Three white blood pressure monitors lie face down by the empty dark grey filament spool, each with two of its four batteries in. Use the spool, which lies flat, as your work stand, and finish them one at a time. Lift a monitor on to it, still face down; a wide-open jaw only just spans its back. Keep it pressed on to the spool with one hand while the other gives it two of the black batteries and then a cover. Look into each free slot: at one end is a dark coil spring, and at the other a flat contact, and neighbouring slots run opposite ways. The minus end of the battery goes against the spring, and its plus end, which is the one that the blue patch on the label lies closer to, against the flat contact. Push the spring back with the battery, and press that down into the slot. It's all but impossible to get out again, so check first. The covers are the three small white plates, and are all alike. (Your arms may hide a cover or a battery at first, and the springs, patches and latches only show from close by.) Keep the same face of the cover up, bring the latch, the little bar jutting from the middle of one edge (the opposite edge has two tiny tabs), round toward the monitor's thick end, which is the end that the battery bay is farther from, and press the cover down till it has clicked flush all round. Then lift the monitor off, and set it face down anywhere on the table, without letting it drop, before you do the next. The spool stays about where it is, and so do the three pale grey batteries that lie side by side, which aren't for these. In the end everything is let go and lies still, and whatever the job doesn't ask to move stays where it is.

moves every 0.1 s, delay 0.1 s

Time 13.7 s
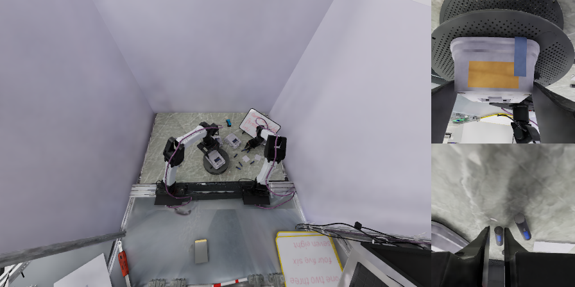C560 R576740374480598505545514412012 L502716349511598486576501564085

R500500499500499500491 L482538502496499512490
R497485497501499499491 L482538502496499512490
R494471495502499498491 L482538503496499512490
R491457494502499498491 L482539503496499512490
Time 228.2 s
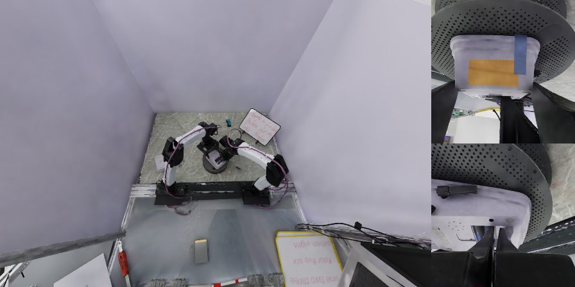C560 R519716338485597518564523427005 L502715349514598484574500568084

R505502494497499497500 L480540502498500516490
R505502494497499497500 L481540502498500516490
R505502494498499498500 L481540502498500515490
R505502494498499498500 L481540502498500515490
R505502494498499498500 L481540502498500515490
R505502494498499498500 L481540502498500516490
R500498500500500500500 L481540502498500516490
R495494506502501502500 L481540502498500516490
R491489512505501505500 L480540502498500515490
R486485518507502507500 L480540502498500515490
R486482517507502507507 L480540502498500516490
R487478516507502507507 L481540502498500516490
R488476515506502506512 L481540502498500516490
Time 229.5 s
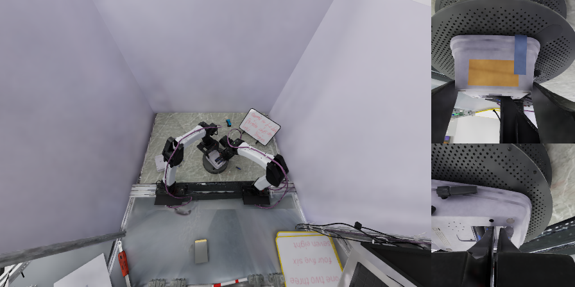C560 R518716339485597518564523427008 L502715349514598484574500568084

R489474512506501506507 L481540502498500515490
R493479507505500505505 L480540502498500515490
R497486502504500504500 L480540502498500516490
R498489501503500504500 L481540502498500516490
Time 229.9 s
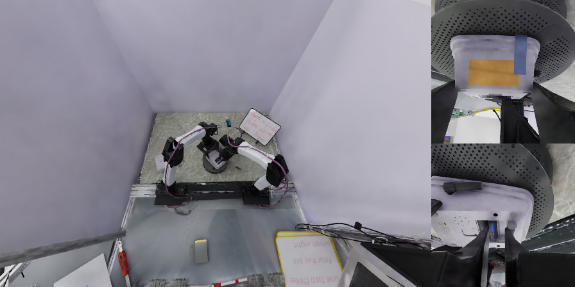C560 R518714339486597518564523427016 L502715349514598484574500568084

R499492499503499504500 L481540502498500516490
R498494500503499504500 L480540502498500515490
R492491507506499507500 L480540502498500515490
R491491507506499507500 L480540502498500516490
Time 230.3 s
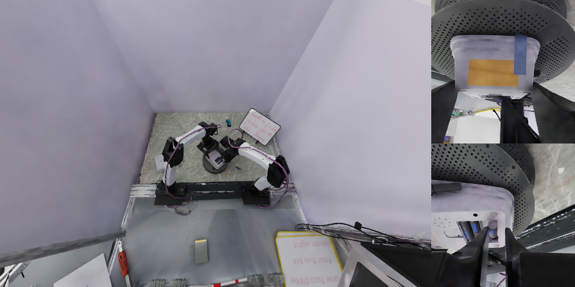C560 R522715335489598514565518426017 L502715349514598484574500568084

R493493505506498506500 L481540502498500516490
R493493505505498506500 L481540502498500516490
R493494505504498505500 L480540502498500516490
R493496505503499504500 L480540502498500516490
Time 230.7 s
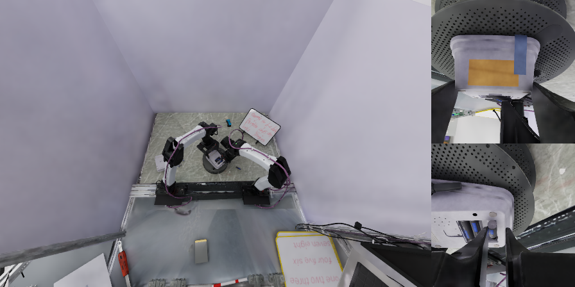C560 R522715335488598516565520426018 L502715349514598484574500568084

R493495506503498504500 L480540502498500515490
R493495505503499504500 L480540502498500515490
R493495505503498504500 L481540502498500516490
R493495505503498504500 L481540502498500516490
R493495505503499504500 L481540502498500516490
R493496505503499504500 L480540502498500515490
R493496505503499504500 L480540502498500516490
R493496505503499504500 L480540502498500516490
